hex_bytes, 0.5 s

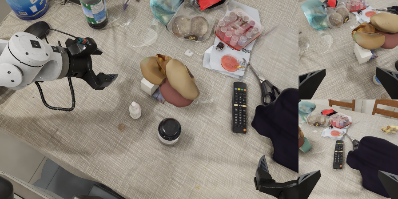R 321 730 83, 9 60 79, 100 -2 -10, 89. L -118 744 352, 54 77 34, 54 0 -84, 90. Camera 951, 0 95 32, 100 0 0

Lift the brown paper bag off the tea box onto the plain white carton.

8D766C95F9AB75964C01E8048007FF800800800000
